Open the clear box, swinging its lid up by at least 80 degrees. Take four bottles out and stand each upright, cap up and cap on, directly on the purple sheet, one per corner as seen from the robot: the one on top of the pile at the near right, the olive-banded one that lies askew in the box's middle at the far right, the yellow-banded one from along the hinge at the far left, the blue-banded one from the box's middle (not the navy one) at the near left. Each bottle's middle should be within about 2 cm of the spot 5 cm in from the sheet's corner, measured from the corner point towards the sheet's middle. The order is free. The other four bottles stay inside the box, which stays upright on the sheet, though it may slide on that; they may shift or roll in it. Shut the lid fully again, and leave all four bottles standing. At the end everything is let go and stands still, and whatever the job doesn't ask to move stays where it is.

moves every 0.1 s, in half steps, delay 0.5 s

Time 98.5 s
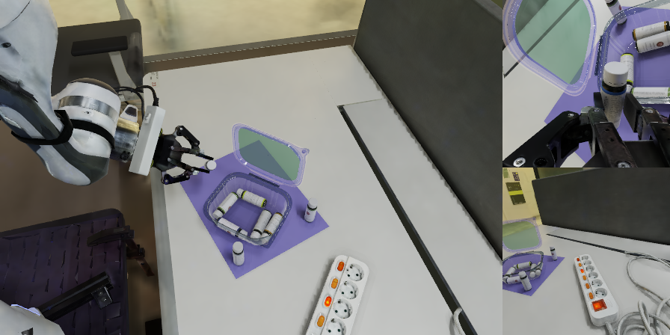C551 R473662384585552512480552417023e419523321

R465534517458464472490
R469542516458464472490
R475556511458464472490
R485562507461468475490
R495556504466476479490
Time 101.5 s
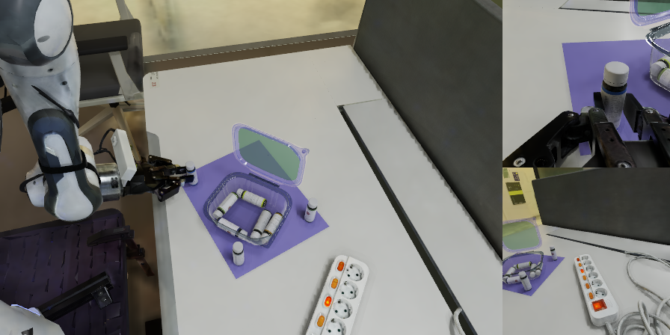C551 R460683393587532537539500408023e422545347

R497500500500500500516
R497500500500500500516
R497500500500500500516
R497500500500500500509
R485486494
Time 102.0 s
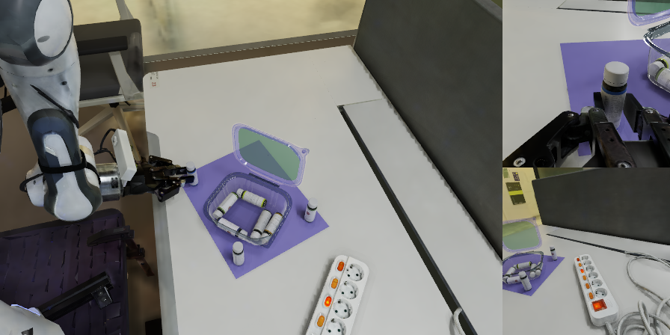C551 R460683393588532536538500408023e422545347

R473472489
R457444484503500503500
R449416477505502506500
R472398464513508515500
R497392453518516524500
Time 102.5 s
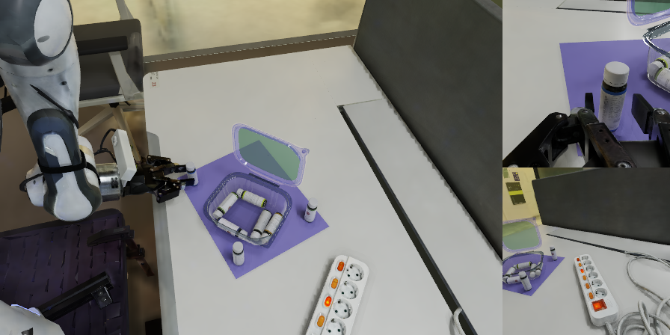C551 R460683392588532536538500407039e422544346

R535400442523520530500
R561408433526524533500
R559428437522520526500
R565442437522520526500
R567454440523520527500
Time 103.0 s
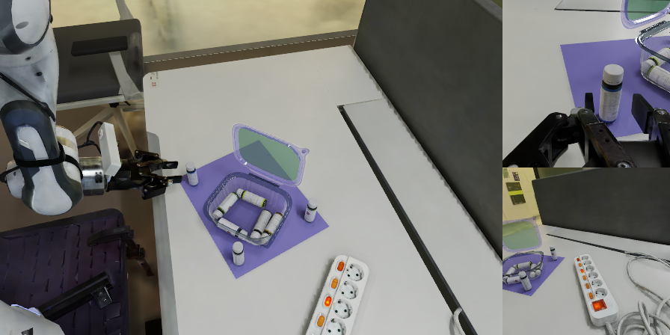C551 R453675390587536532533504406039e418537340

R559466450521516524500
R571472453524518525490
R576480454525520526490
R563486463522516523492
R568494466524518525500
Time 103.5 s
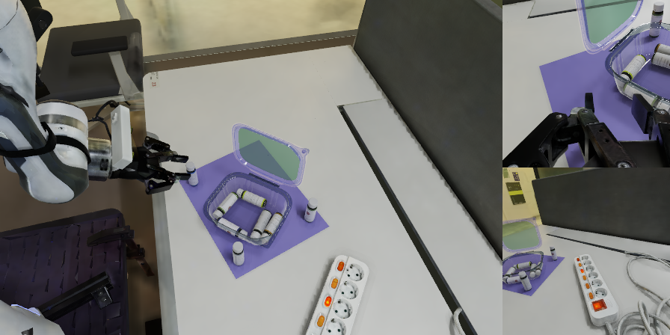C551 R464665382584548524517519403039e416523322

R569502473525520529500
R553502482521516522500
R549510487521518524500
R542520491523522527500
R530522495519516523500
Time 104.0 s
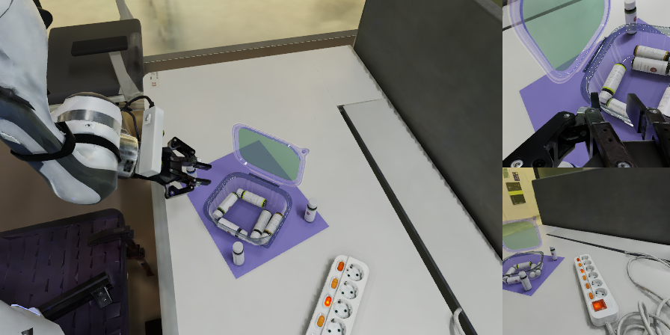C551 R477662375579558520501531405028e417519313

R524534498521518524500
R517542501522520526500
R510542502519518523500
R511540504515516521500
R508536504514512520500
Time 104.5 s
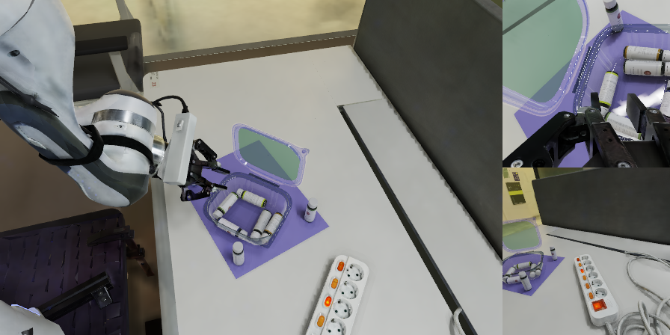C551 R486663373572567517483541410028e421519311

R507532502514512517500
R507530502513512515500
R506530500512510514500
R506530500512510514500
R507524499510508512500
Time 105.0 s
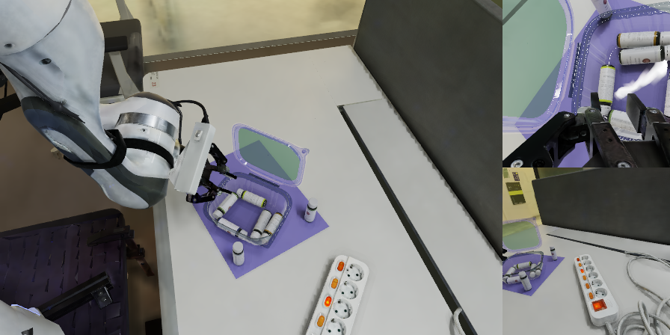C551 R488669373566573516469546417028e426521312

R506518498508504509500
R506512498505502506500
R505508496504500505500
R503506495504500505500
R503504495
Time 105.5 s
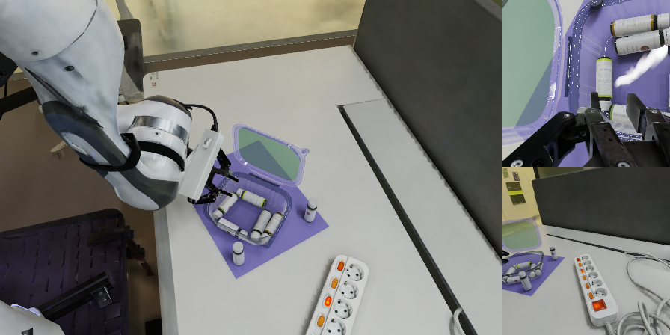C551 R488673374562577516461548421028e430523313

R503504495
R503504495
hold
hold
hold
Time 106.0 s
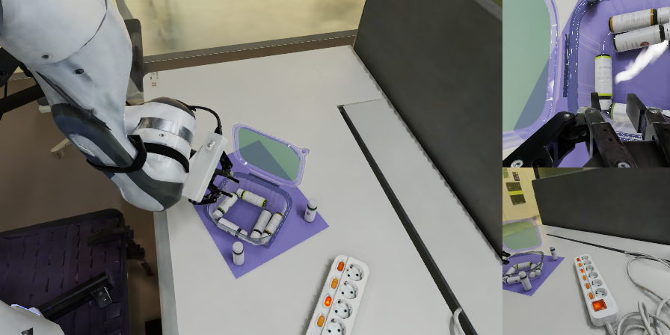C551 R488674375560578517459548422028e431524314

hold
hold
R516522510
R529540515
R538554517499498498500
